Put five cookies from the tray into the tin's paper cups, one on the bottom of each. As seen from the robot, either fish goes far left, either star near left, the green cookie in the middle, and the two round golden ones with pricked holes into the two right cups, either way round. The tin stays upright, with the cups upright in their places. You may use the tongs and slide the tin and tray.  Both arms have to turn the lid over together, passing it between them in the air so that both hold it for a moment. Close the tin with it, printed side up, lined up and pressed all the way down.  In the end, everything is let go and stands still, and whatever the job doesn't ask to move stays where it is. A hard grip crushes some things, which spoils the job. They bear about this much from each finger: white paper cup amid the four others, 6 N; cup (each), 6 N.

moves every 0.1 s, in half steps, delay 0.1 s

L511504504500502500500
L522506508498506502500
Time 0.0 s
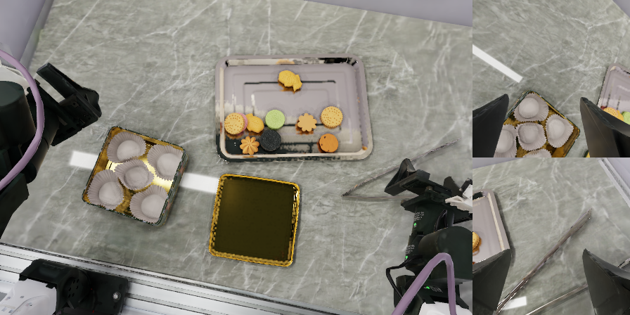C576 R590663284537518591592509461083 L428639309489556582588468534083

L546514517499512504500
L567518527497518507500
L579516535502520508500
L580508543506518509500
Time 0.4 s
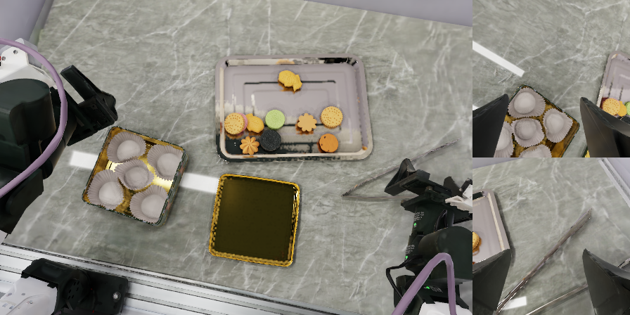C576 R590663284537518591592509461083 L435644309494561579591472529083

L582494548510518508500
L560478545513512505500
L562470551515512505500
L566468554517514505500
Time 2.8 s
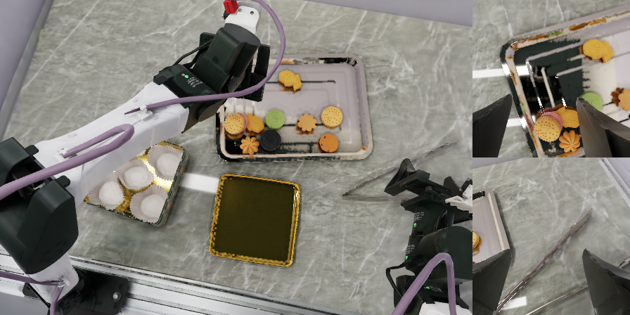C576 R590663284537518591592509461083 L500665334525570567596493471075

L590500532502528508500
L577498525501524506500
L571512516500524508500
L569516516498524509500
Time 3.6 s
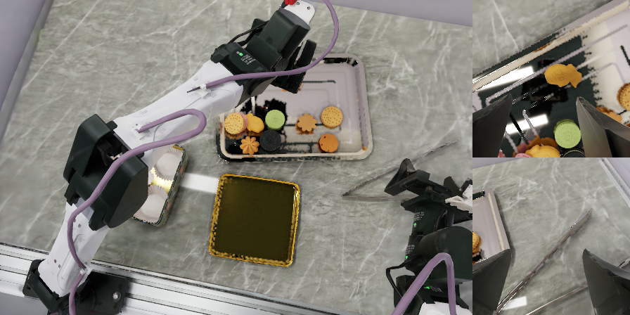C576 R590663284537518591592509462083 L521673342533573560589498454075

L541508510503514504500
L539506510502514502500
L529510504502512502500
L525506501502510502500
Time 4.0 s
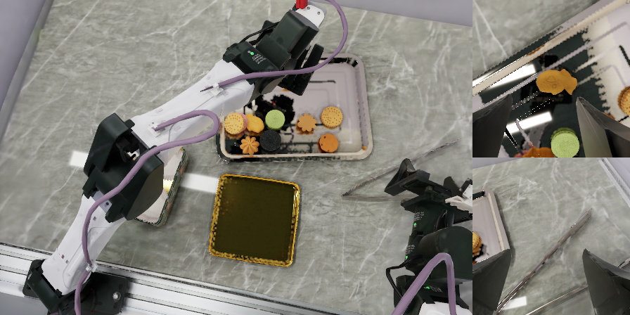C576 R590663284537518591592509462083 L525677344534575557586499450075

L521502504504508499500
L524498505504508497500
L524496505504508497500
L526496507505508497500
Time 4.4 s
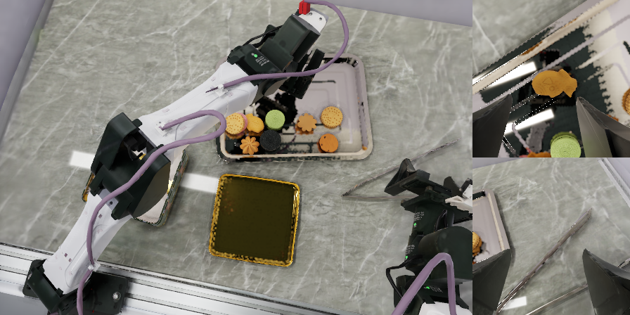C576 R590663284537518591592509462083 L526681343534576555585500448075

L524492507505506497500
L520488506505506497500
L520482506505506497500
L519478504507504496500
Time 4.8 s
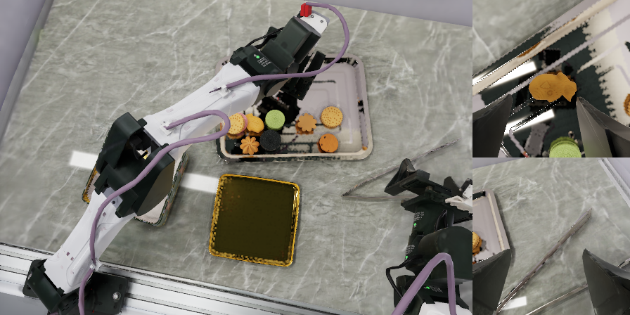C576 R590663284537518591592509462083 L527683344534577555585500447075

L519478504507504496500
L517480505505504497500
L515480505505504497500
L509484506
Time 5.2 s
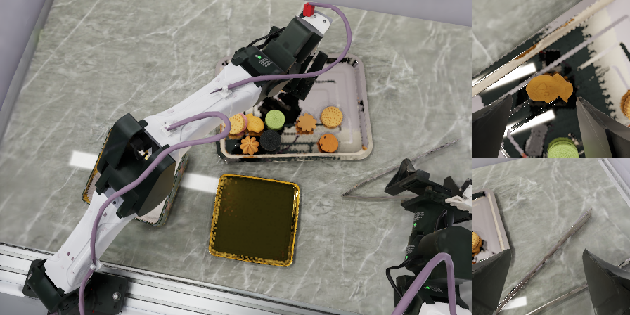C576 R590663284537518591592509462083 L528681344535575555584500446075

L500496502
hold
hold
hold
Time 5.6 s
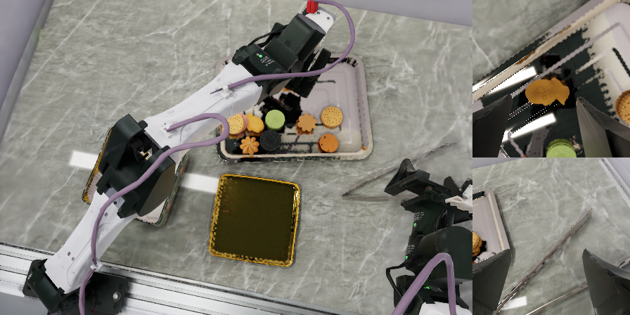C576 R590663284537518591592509462083 L529680344536574556584500445075

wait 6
L502518498
L505532495
L505542495
L503548495
L505544497
L508540498
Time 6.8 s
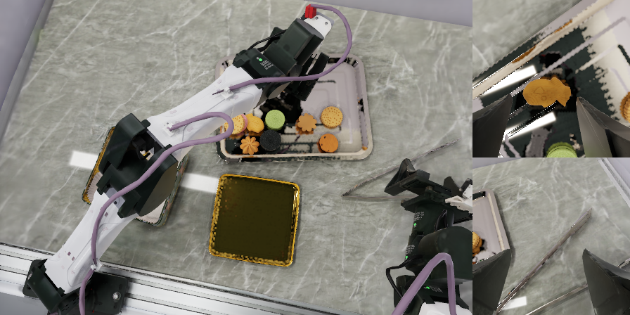C576 R590663284537518591592509462083 L529684344536575555583501445075

L508530500
L508524500
L506518499
L505516497
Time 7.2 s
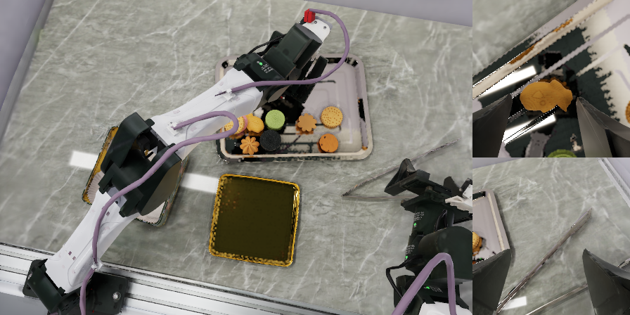C576 R590663284537518591592509462083 L529687344536575556583500445075

L504516497
L503516495
L503514495500500500469
L504508497500500500469
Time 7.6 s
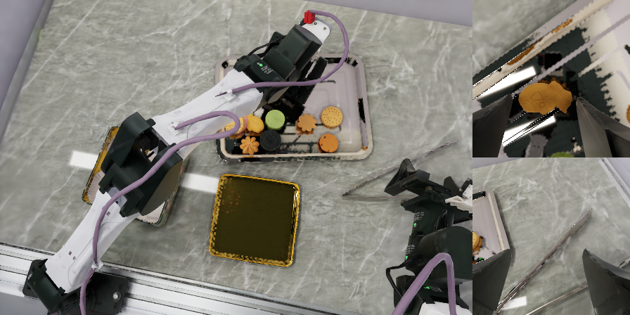C576 R590663284537518591592509462083 L529688344537574556583500445071

L502504500500500500478
L500500500500500500487
L500500500500500500487
L500500500500500500487
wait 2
L498478498500498500490
L496456499
L482414493498492500490
L471374488498486498490
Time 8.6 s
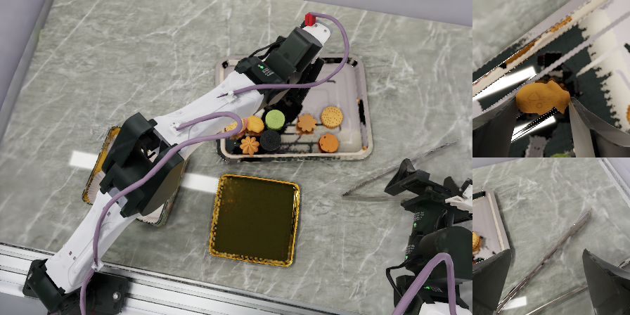C576 R590663284537518591592509462083 L530688344537574556583500445058

L440350476496476499490
L449354482501478496490
L428342478503472493490
L413380475503468495490
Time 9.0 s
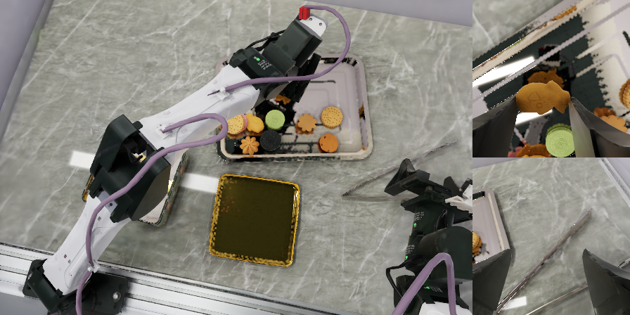C576 R590663284537518591592509462083 L525678340532577555587499450058

L392426463496464501490
L388450460494464501490
L416454481500470498490
L418452488501470496490
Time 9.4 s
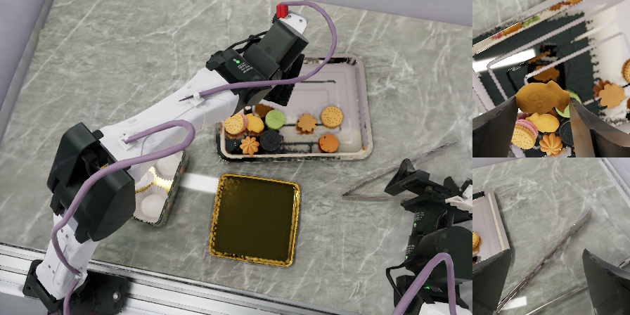C576 R590663284537518591592509462083 L513672332524580555592499461058

L418446488505468495490
L404448479503464495490
L424444489507470494490
L425440491509470494490
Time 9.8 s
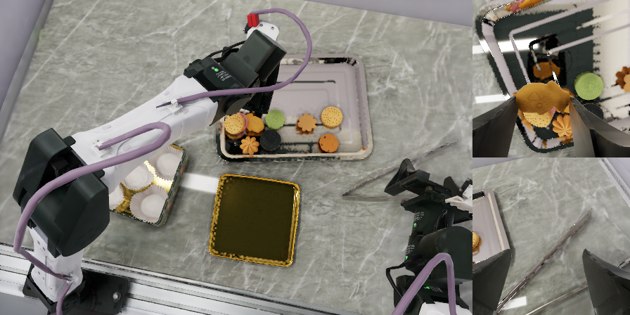C576 R590663284537518591592509462083 L502672327516583554596499472058

L420448488507468494490
L403458475504466497490
L419458486504470497490
L419454486505470497490
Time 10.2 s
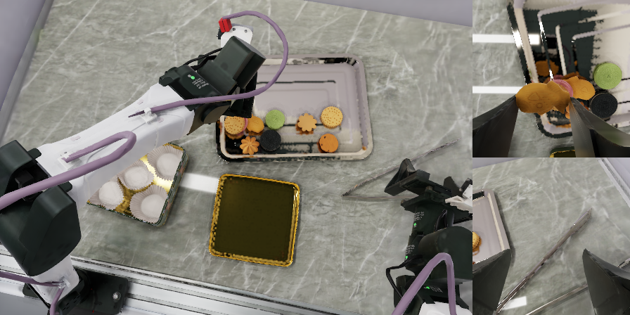C576 R590663284537518591592509462083 L492670323510583555599498484058

L414458481504468497490
L397468466500466500490
L415466477502470500490
L414464477500470502490
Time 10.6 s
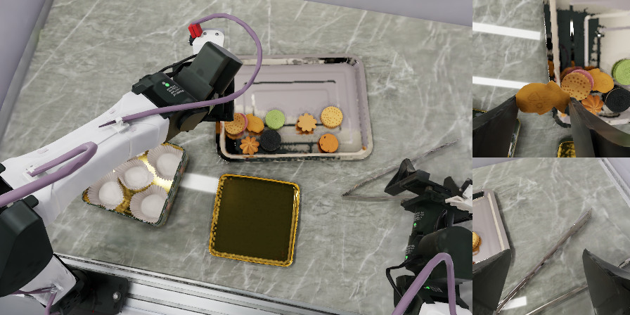C576 R590663284537518591592509462083 L482668319505583555600497496058

L410470472500470502490
L393476459496466503490
L407476466497472505490
L410472470499470504490
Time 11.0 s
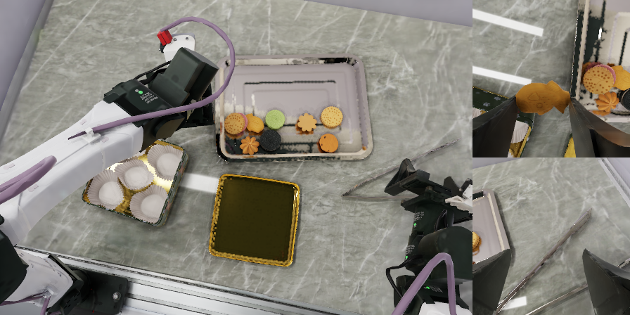C576 R590663284537518591592509462083 L472667315499584554600496508058

L410474468499470504490
L393484455495466505490
L408482462495472505490
L409482464497472505490
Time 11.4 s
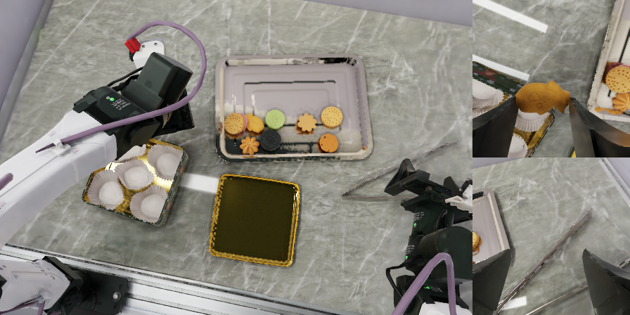C576 R590663284537518591592509462083 L461666311493585552598496520058

L410488460495472505490
L398498452493470508490
L416494460495474507490
L430498468497478507490
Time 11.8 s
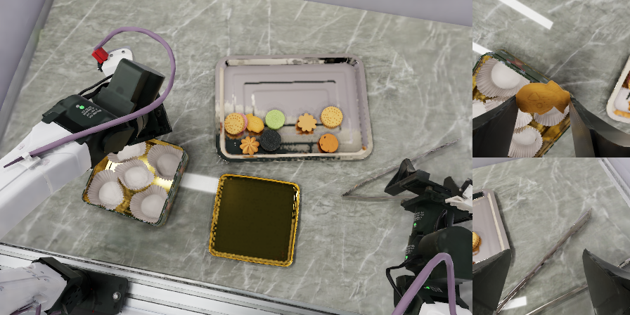C576 R590663284537518591592509462083 L451666307487586549595497531058

L439504472497482507490
L437512470495482507490
L442506475497484507490
L456502483501488504490
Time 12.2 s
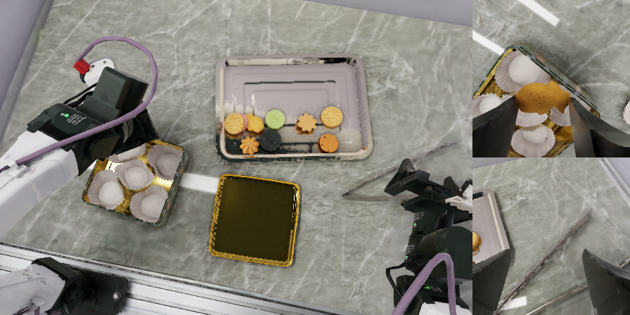C576 R590663284537518591592509462083 L444669303483588545593499538058

L465500489503490504490
L469502490503490504490
L472502494505492503490
L474502495505492503490
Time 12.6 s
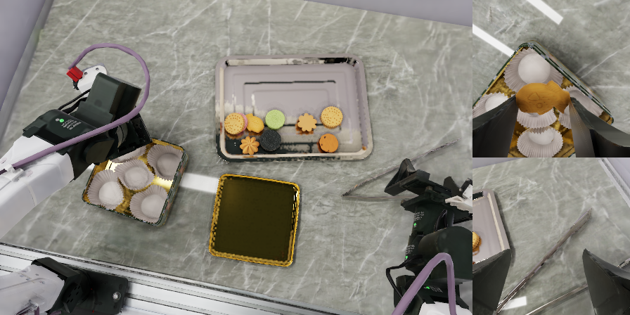C576 R590663284537518591592509462083 L441671301481588543592500540058

L473502496505492503490
L475496497505492503490
L477492499505492503490
L480488500505494503490
